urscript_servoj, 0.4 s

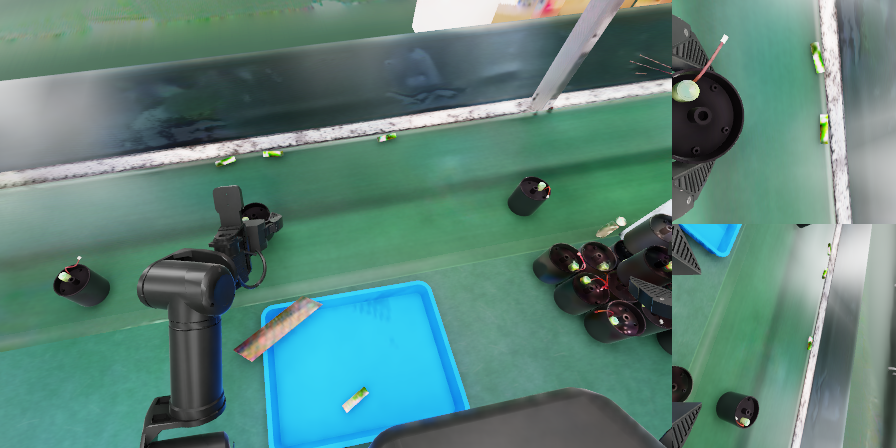R joints 26 -21 -75 -153 1 74 96, 267 -449 278, 74 32 -59, 39 -92 -1, 108. L joints -22 13 -6 -108 34 76 22, 599 181 70, 70 -6 -71, -9 -100 0, 74. Camera 142 73 784, 49 -10 -87, -19 -98 0
servoj([0.4526, -0.3732, -1.3104, -2.6682, 0.0153, 1.2911, 1.6783]) # right
rq_move(0) # right
servoj([-0.3789, 0.2221, -0.1012, -1.8894, 0.5905, 1.3338, 0.3775]) # left
rq_move(79) # left

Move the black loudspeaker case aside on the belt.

servoj([-0.3839, 0.2182, -0.0883, -1.8812, 0.5779, 1.3313, 0.3729]) # left
rq_move(175) # left
